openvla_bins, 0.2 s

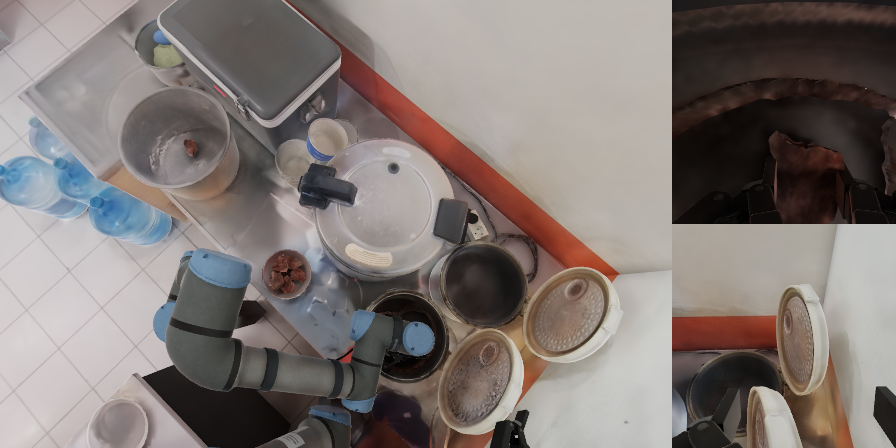R 358 356 593, 62 -45 64, 69 70 -18, 87. L 154 365 1096, -14 32 94, -63 -76 17, 38. Camera 1225, 0 -22 -98

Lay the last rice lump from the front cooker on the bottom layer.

128 128 128 128 128 128 254 128 126 123 128 128 128 111
